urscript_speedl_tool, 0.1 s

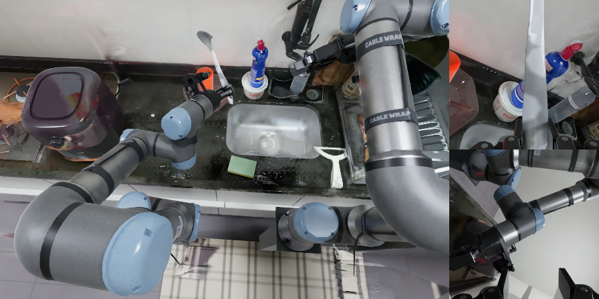R 182 502 447, -93 26 -26, -13 -89 -43, 54. L 6 723 556, 44 48 76, 80 -59 -10, 27. Camera 1005, 0 91 41, 100 0 0

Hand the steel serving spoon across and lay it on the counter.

speedl(in_tool([0.000, 0.000, 0.000, 0.00, 0.00, 0.00]), a=5) # right
rq_move(97) # right
speedl(in_tool([-0.004, -0.204, 0.058, 0.48, -0.20, 0.20]), a=5) # left
rq_move(254) # left
